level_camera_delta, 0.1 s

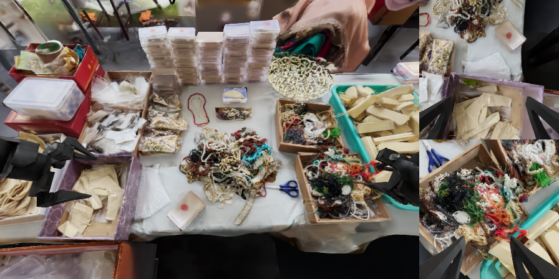R 438 483 162, -15 91 39, 56 -24 79, 56. L -296 426 147, 56 82 9, 14 0 -99, 93. Base. Camera 648, -1 87 50, 100 1 0

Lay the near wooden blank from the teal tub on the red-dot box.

R510502500503482494501 L500500500500500500502 B500500500
